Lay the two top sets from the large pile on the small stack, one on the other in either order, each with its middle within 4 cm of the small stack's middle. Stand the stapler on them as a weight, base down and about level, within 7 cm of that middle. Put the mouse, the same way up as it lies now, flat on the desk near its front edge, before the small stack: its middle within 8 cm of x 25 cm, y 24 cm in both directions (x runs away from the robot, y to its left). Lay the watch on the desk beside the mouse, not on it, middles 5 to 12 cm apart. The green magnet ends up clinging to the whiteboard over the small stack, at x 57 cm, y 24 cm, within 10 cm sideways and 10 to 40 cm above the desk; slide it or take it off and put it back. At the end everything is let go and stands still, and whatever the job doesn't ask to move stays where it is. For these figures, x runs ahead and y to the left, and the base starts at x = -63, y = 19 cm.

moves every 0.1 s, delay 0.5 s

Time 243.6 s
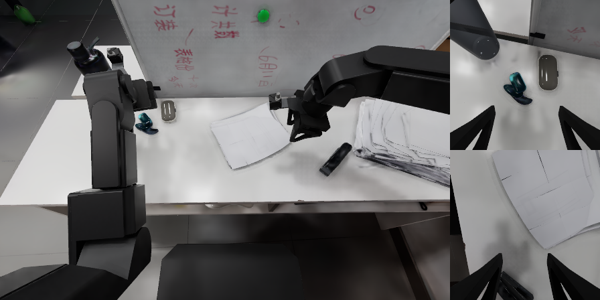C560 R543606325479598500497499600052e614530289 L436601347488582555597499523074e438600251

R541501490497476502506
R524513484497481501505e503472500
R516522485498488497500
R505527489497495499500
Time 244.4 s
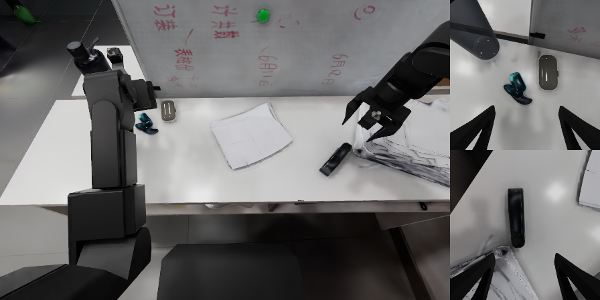C560 R583606325486599490433498574068e624520280 L436601347488582555597499523074e438600251

R497506497
R497506497
R497506497
R498505496
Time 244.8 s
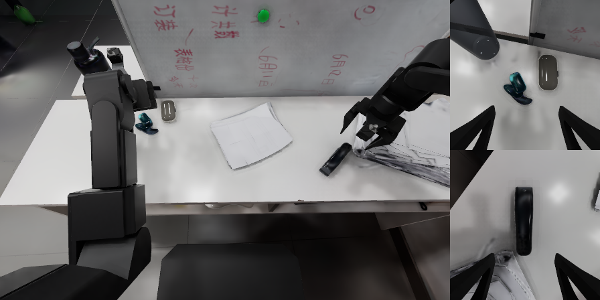C560 R584612323488599489430499572068e623521280 L436601347488582555597499523074e438600251

R500504497
R501502498
R500502499
hold
hold
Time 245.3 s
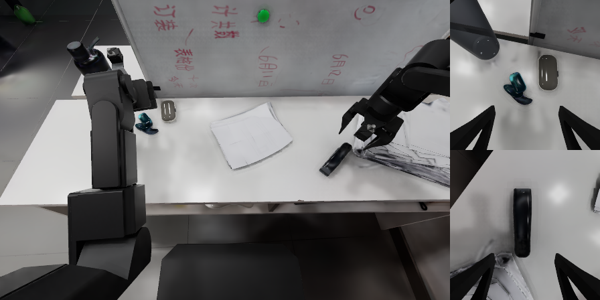C560 R583612323488599489430500572068e623521281 L436601347488582555597499523074e438600251

hold
hold
R499506499
R498512498
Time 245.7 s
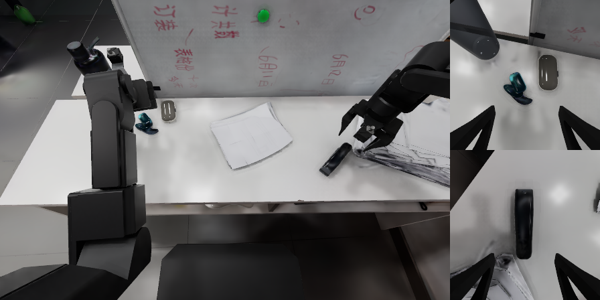C560 R584613322488599488430500572068e623522281 L436601347488582555597499523074e438600251

R497525495
R496534494
R496536493
R496534495
R498523499
R500515499
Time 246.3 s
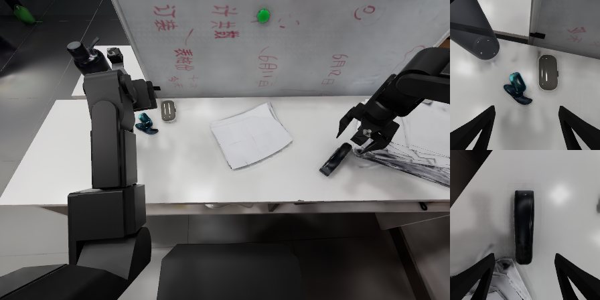C560 R583617322488599488430500572068e622524282 L436601347488582555597499523074e438600251

R502505501
R502501501
R501500502
R501499502
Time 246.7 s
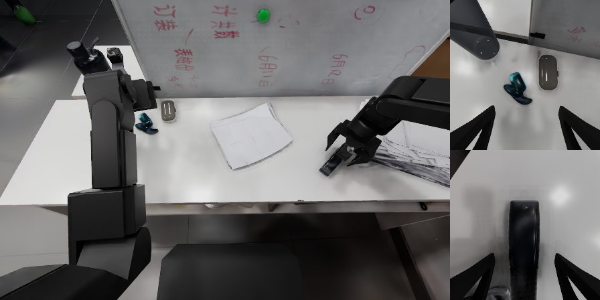C560 R581630319487598487430500572068e619531283 L436601347488582555597499523074e438600251

R501499502
R501499502
hold
R500499501500500500460
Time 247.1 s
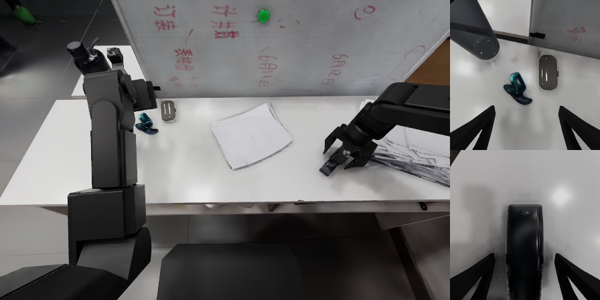C560 R581633319487598487431500572068e618533284 L436601347488582555597499523074e438600251

R500499501500500500460
R500499501500500500460
R500499501500500500465
R500500501501500500471
R500500501501500500471
R500499501500500500471
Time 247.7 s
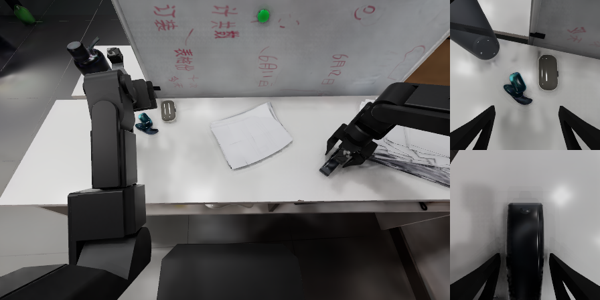C560 R581633319487598487430500572045e618533284 L436601347488582555597499523074e438600251

hold
hold
hold
hold
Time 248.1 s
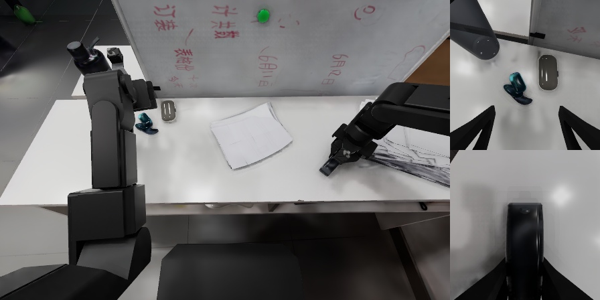C560 R581633319487598487430500572029e618533284 L436601347488582555597499523074e438600251

R500494500
R500489500
R499474501
R497460503
R484458511503500502490
R471466514503500502490
R449480519501499503490
R433488524501498503490
R429493529502498503490
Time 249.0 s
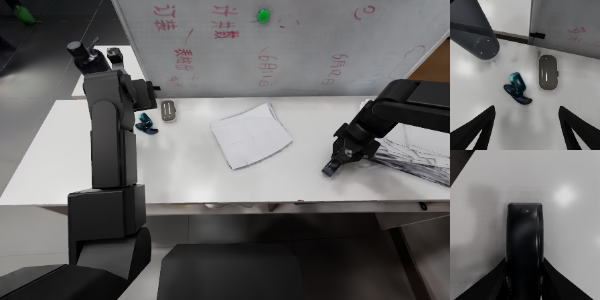C560 R581629318490598485430504572029e619532284 L436601347488582555597499523074e438600251

R435497526
R440501521
R438500521498502502490e449501530
R437498523499502502490e444494530
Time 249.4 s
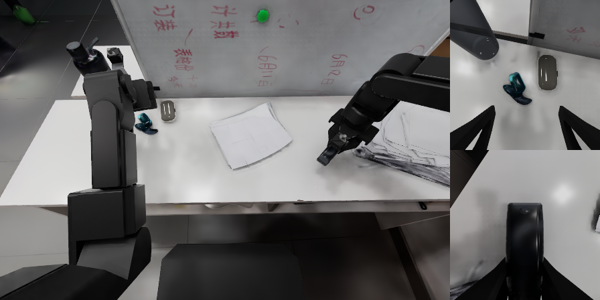C560 R570619322491599487431503572029e615530287 L436601348488582555597499523074e438600251

R445496529
R455502527
R464511520
R486522511e469500508
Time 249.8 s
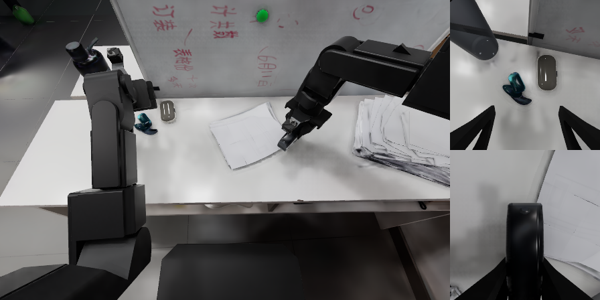C560 R543618332488598487430501571029e597536299 L436601347488582555597499523074e438600251

R500529505e481503503
R508522501
R506515502
R500508498
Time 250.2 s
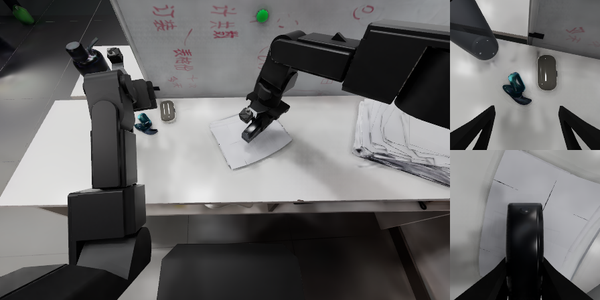C560 R520619340487598487430500571029e576536309 L436601347488582555597499523074e438600251

R498505496
R499502497
R499501498
R499501498499500501527
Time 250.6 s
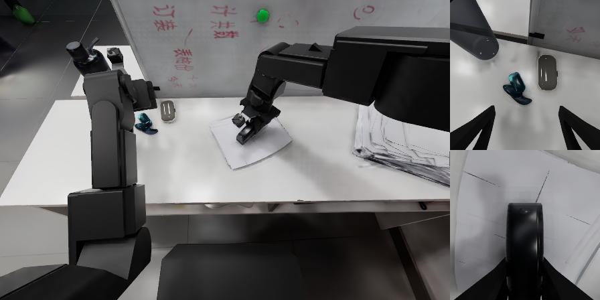C560 R519628343488599489431500572029e568537310 L436601347488582555597499523074e438600251

R499501498499500501527
R501501499500500500524
R501502499500500500507
R500501498
R501501498
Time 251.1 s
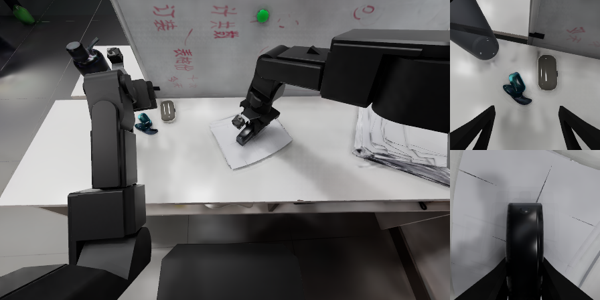C560 R519629343488599488431500572030e567538310 L436601347488582555597499523074e438600251

R501501498
R501501498
hold
hold
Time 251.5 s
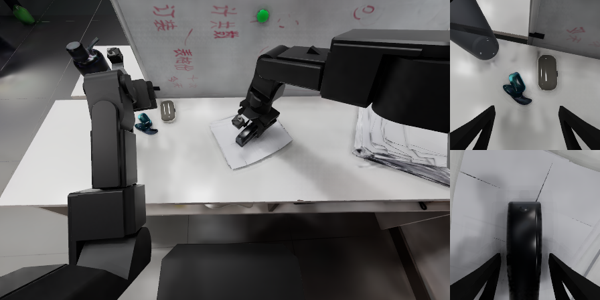C560 R518629343487598488431500572055e567538310 L436601347488582555597499523074e438600251

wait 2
R500495500 L504502502
R500489500 L508505503
R500474501 L516509504
R500460504 L525515505
R504452508502505502500 L528518506
R509453508503509503500e531478497 L527519506499502500500
R523466502502517504500e545487489 L520520507
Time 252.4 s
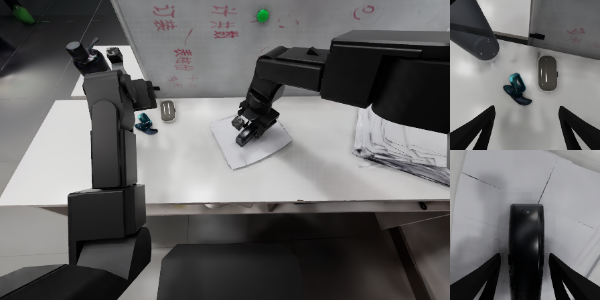C560 R519629341488599487430501572055e568537310 L436601348487582556597499523074e439600252

R538475499503522502500 L517522508
R544482496502526503500 L508524510e496497506
R542488488500527504500 L505525512e492496508
R540490485500526504500 L499519512
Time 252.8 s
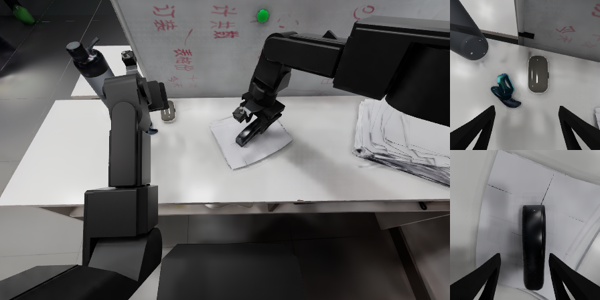C560 R519617339487598486434502575055e576534309 L443605350487581557597499524074e443600252

R539489484500525504500 L494513511
R539487485500525504500 L497506506
R537486486500526505500 L497502503
R537485486501526504500 L497499503e490497504
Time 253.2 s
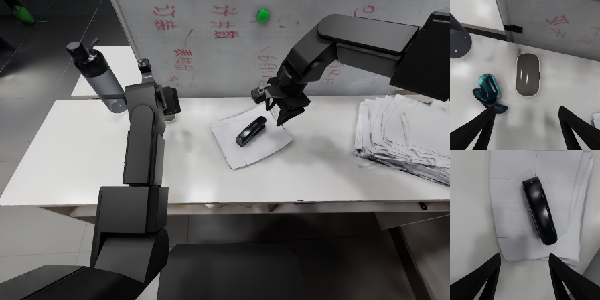C560 R533608340479598495464497593055e596531302 L449613354488581557597498523074e446600253

R538486486500526504500 L497499503e489497504
R537485485500526505500 L496498503
R538486487501526504500 L499498503
R536486487501524504500
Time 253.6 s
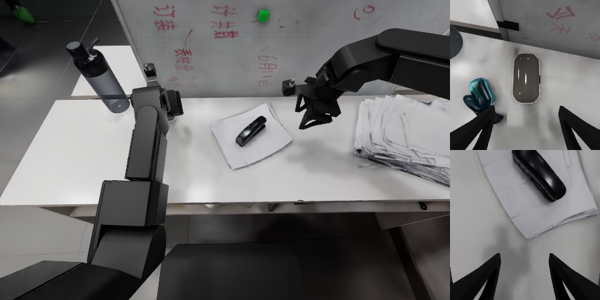C560 R549604335474597504504497600055e615529288 L449618356488582556597499522074e444600255

R532487488501523504500e520494462
R522489492501516503500e513497473
R513493493500509502500
R504494499501504501500 Le492498502
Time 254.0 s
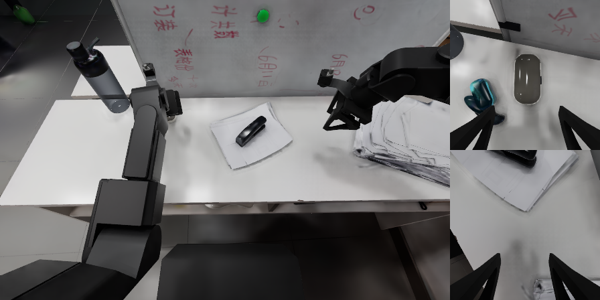C560 R566600331473595515544498590055e629526272 L448617357488582556597499523074e442599255

R500495501 Le493498501
R500497501 L497500500
R501497502
R501497502
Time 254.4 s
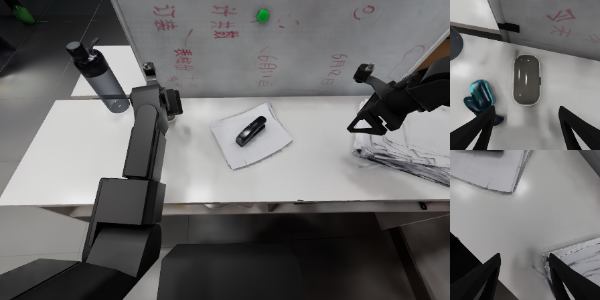C560 R578597326475594523568500574055e636524259 L449617357488582556597499522074e442599256

R501497502
R501498501
hold
hold
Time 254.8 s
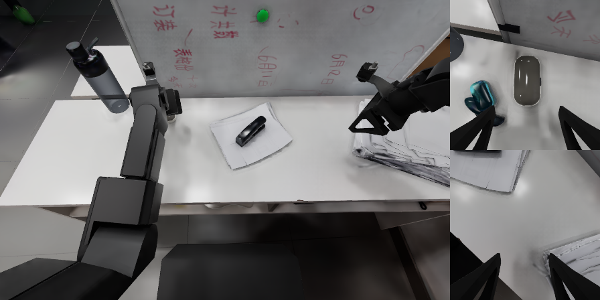C560 R578596326475594524569500572055e637524258 L448617357487582556597500522074e440599256

hold
hold
L500506502502500500500
L500511505504501501500
L498525509504501501500
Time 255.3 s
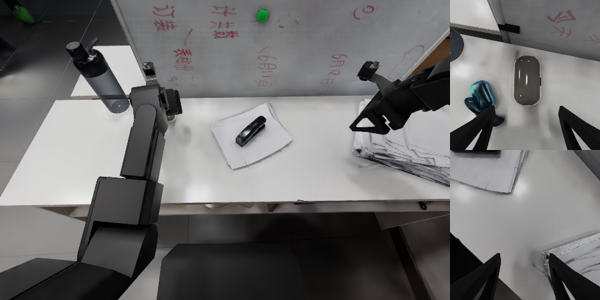C560 R579595326475594524569500572055e637523258 L448617357487582556597500522074e440599256

L496535513504501501500
L495540514
L494535516
L495520516
L497513511
L499508503
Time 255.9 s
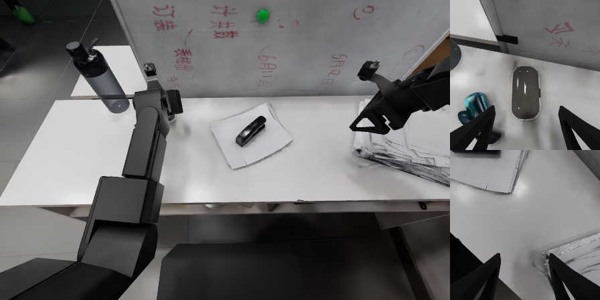C560 R579595326475594524569500572055e637523258 L448621362487575564598499521074e440598256

L500505500
hold
hold
hold
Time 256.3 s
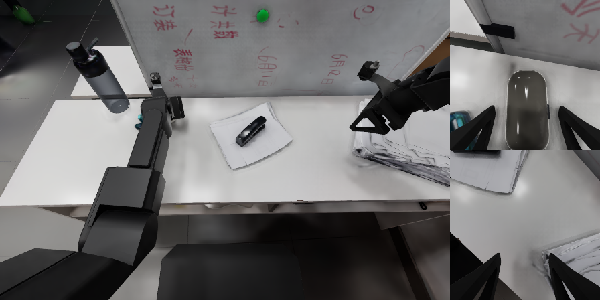C560 R578595326475594524569500572055e637523258 L446632368486576564598500521074e440597260

hold
hold
hold
hold
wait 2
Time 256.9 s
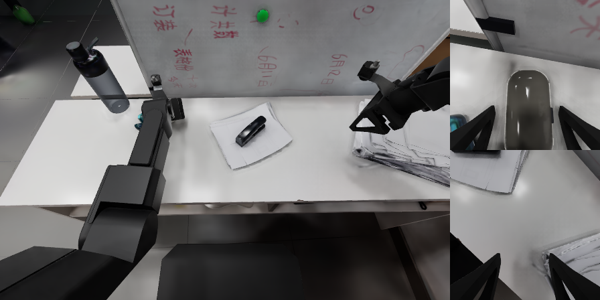C560 R579595326475594524569500572055e637523258 L445634368486577563598501521074e440596261

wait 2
L500500500500500500460
L500500500500500500460
L500500500500500500460
L500500500500500500460
L500500500500500500460
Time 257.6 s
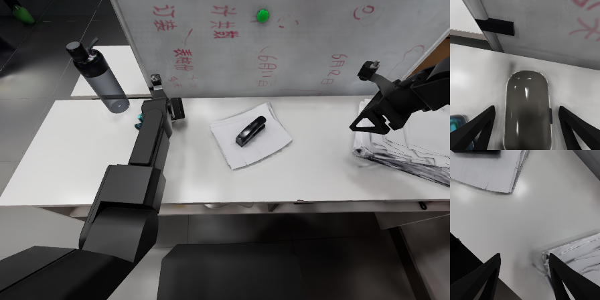C560 R579595326475594524569500572055e637523258 L446634368486576563598500521074e441596261

L500500500500500500460
hold
hold
hold
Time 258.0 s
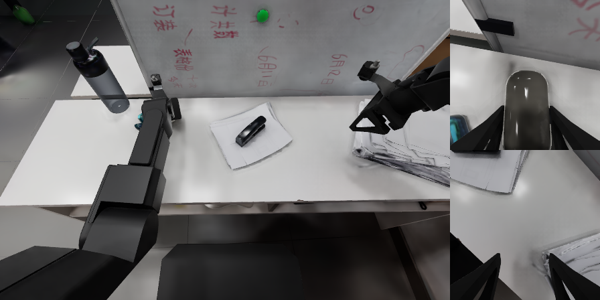C560 R579595326475594524569500572055e637523258 L446634368486576563598500521051e441596261

hold
L500494499
L500488497
L499473495
L499459493
L506456486503503501490
L513463479503505501490
L529480466502509502490
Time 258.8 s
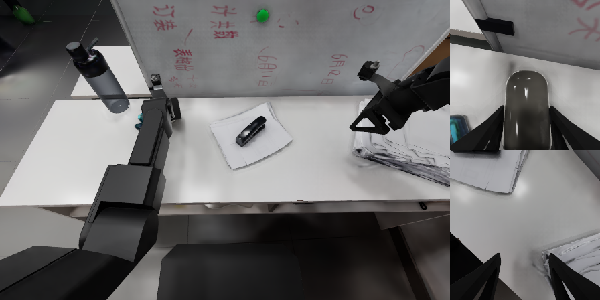C560 R579595326475594524569500572055e637523258 L446633368487577562598500521051e441596261

L543491459502512502490
L553498454502514501490
L558498453501515500490e506511466
L557495454501514500490e504508470
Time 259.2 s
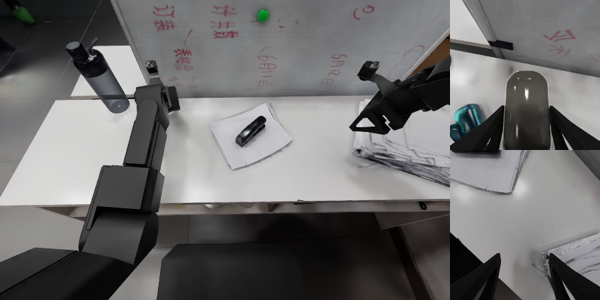C560 R579595326475594524569500572055e637523258 L449620365490578562598497520051e441597259

L555494455502514501490
L555496453502514500490
L559498451501515499490
L558498451500515499490
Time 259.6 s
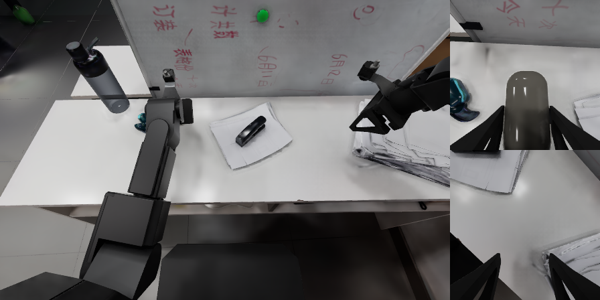C560 R579595326475594524569500572055e637523258 L465617350498577564600499504051e443601248

L557497452500515499490e506503482
L556496453501514499490e505502485
L555497452501515500490
L551502453499514500490
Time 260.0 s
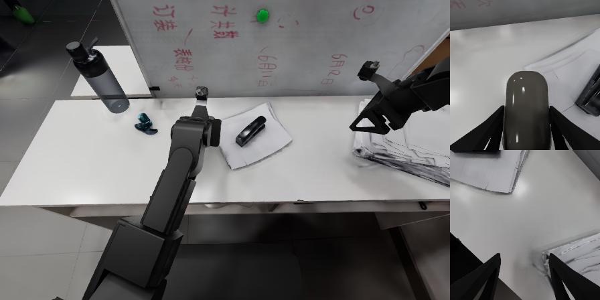C560 R579595326475594524569500572055e637523258 L486616334509576564599500485051e446604239

L552503454499513499490
L536515468500509499490
L520531478499505500490e493500496
L505544486497502502490e486500500
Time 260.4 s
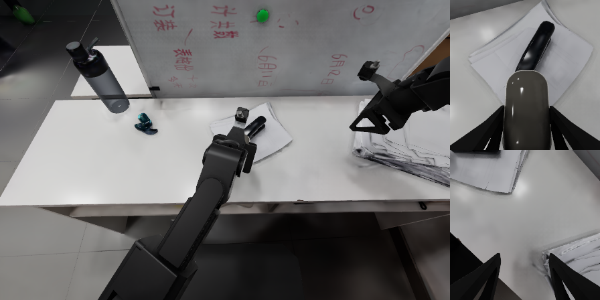C560 R578595326475594524569500572055e637523258 L508616318522576561594500466051e450605232

L499547490498503504490
L495533496499501503490
L496523495
L495513495
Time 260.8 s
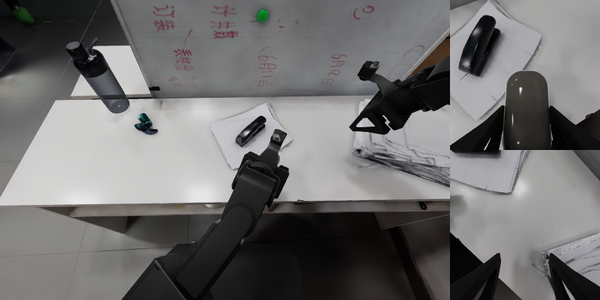C560 R578595326475594524569500572055e637523258 L525617306532574559589498454051e455606227

L495508495e492500502
L495505496e493500502
L496504496
L499501498500501501522
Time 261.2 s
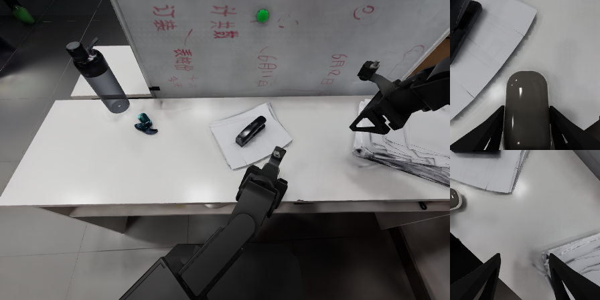C560 R578595326475594524569500572055e637523258 L527630304533575557587499451051e452606227

L499501498500501501522
L499501499500501501520
L498501499
hold
